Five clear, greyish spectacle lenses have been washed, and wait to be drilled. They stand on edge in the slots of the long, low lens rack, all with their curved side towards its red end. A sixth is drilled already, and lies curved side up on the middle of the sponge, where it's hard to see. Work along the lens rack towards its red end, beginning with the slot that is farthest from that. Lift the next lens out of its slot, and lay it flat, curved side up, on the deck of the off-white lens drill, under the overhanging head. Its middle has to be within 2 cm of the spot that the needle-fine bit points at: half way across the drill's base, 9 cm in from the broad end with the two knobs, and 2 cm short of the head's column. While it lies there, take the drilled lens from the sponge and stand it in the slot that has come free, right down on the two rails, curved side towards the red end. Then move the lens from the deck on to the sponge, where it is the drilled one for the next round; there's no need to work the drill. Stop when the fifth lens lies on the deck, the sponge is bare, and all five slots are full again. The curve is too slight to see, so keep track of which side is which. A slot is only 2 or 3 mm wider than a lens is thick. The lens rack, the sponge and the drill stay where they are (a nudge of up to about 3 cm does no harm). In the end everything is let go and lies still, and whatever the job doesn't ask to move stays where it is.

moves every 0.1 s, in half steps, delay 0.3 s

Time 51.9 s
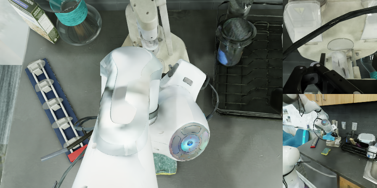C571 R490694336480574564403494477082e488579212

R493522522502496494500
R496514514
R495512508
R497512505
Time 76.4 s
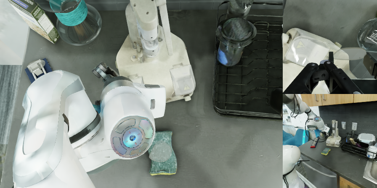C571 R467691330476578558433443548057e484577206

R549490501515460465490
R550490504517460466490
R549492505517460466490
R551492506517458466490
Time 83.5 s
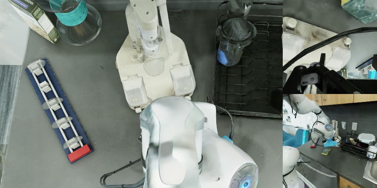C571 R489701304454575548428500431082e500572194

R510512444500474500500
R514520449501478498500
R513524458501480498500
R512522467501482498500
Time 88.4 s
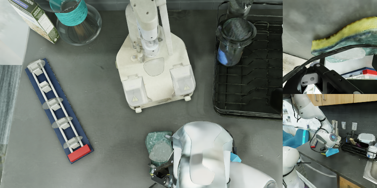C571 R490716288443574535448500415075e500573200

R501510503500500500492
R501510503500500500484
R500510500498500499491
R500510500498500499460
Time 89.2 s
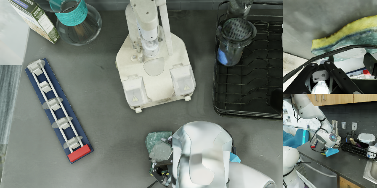C571 R490716288443574535448500415057e500573200

R496410502494504501490
R474404514486516507490
R451408525480528513490
R443430523474534519490
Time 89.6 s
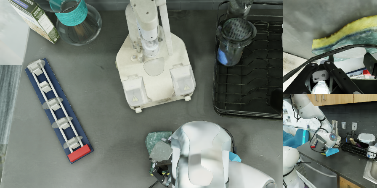C571 R490713288443575534448499415057e500573197

R443454518468538517490
R454470516465540518490
R461474520466542516490
R463472528468542517490
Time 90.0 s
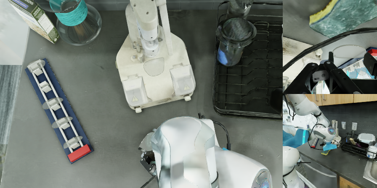C571 R482703292442574535436486424057e502571190

R462470533469544518490
R462470537471546519490
R462472537471548519490
R459474538471548519490
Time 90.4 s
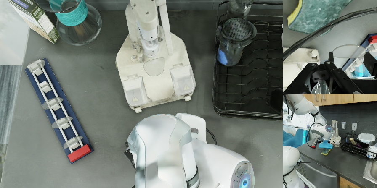C571 R476701294443575533425468442057e501571190

R459476538471548519490
R460478541471548519490
R460480541471550519490
R460484543471550519490
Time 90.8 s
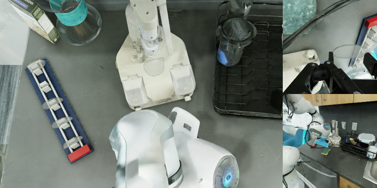C571 R470699297443574536418453466057e499571190

R460486543471550519490
R459488545471548519490
R459488545473550520490
R459490545473550520490
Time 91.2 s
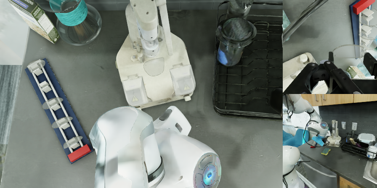C571 R463696300444573538419442492057e497571191

R459490545474550522490
R459490545474550522490
R460490548474550522490
R460490548474550522490
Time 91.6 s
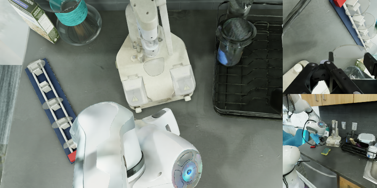C571 R457696304445573541427435519057e494571193

R458490547476550523490
R458490547476550523490
R458490547478550524490
R457490548478550524490
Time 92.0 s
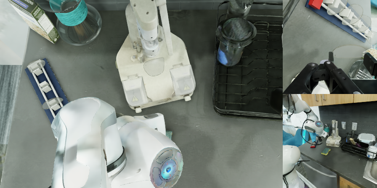C571 R451695308447572544442431543057e491572196

R457492548477550525490
R457492548477550525490
R459492550478550526490
R458494551479550525490
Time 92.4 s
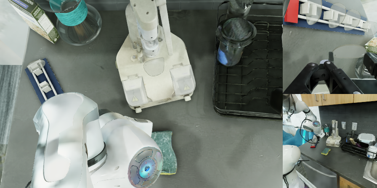C571 R444694311450572548462432562057e487573198

R458494551479550525490
R456494550480550528490
R456494550480550528490
R456494550480550528490
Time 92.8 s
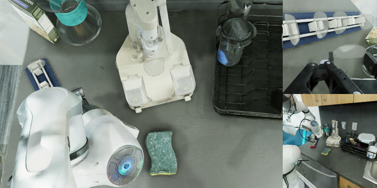C571 R438695315452571551487436576057e483575202

R458494551482550529490
R455494552482550529490
R455496552482550529490
R457496553481550530490
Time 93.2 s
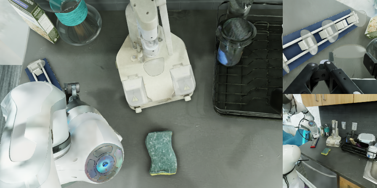C571 R431695318455570555513445582057e479577205

R457496553482550531490e473528542
R457496553482550531490
R458496554484548532490
R461498558483548534490
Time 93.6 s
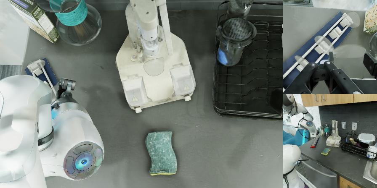C571 R425696322458570558539457581057e474580209

R463498557483548534490
R463500557483548534490
R461502558483548534490
R461508558486546534490
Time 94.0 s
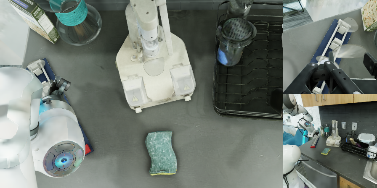C571 R418697325460569560562472574057e471584213

R463512554486540529490
R470512550490532522490
R484514544495524516490
R492512538497520512490
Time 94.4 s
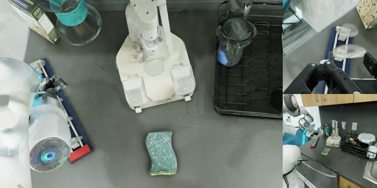C571 R411699329461568562579490561057e467588217

R500510533499516509490
R501506532499514509490
R502496530500510507490
R501496529502508508490
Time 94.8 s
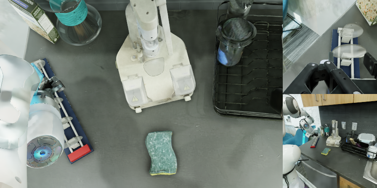C571 R409704331463568563584496554057e463592220

R502496530503508507490
R502500530503506507490
R502498527504506505490
R500494526504506505490e482510498
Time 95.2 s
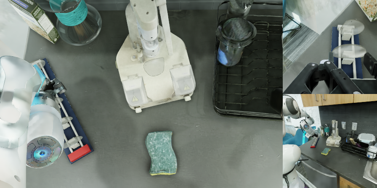C571 R409706331463569563585498552057e462593221

R500490526504504505490
R500486526504504505490
R500484526504504505490
R502484527504504505490
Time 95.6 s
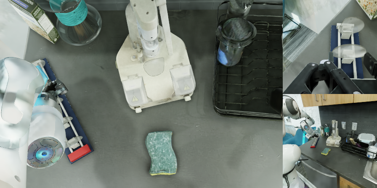C571 R409708332464569563586498552057e461594221

R502486523
R499492516
R497498508
R498502503
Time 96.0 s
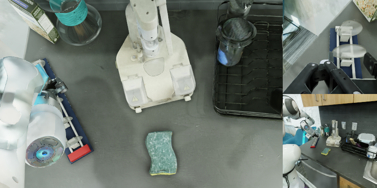C571 R409706334463567565587499550057e460594220

R500504500
hold
hold
hold
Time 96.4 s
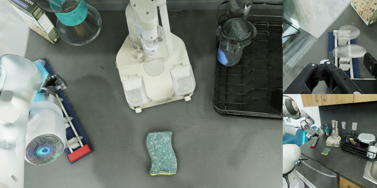C571 R409706335463567565587499550057e460595221

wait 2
R501508498
R501518498
R501526498
R500532496
R502532494
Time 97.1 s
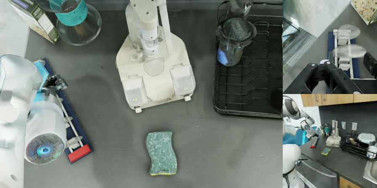C571 R409706335463567565586499550057e459595221

R502522494
R502518497
R502518497e483508494
R502518497e481508493
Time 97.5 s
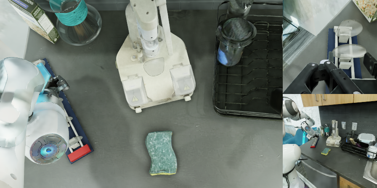C571 R409710335463567564586498551057e457597221

R502524497
R500528496
R500528496
R502528494
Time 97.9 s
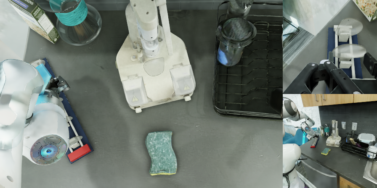C571 R409710335463566565587499550057e456597220

R502528494
R502528494
R503528492
R504528493
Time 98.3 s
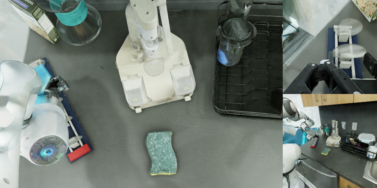C571 R409710336463566565587499550057e455597220

R504528493
R504528493
R503518492
R504508491
R504500491
R504494491
R504494491
R502494489
R502494489
R502494489
R502494489
R502494489
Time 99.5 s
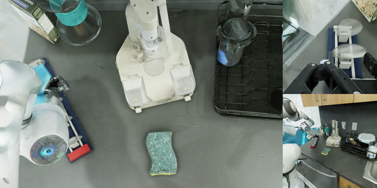C571 R409710336463566565586499550057e455597220

R503494488
R504494491
R505494492
R508496495
R508498495
R505500496
hold
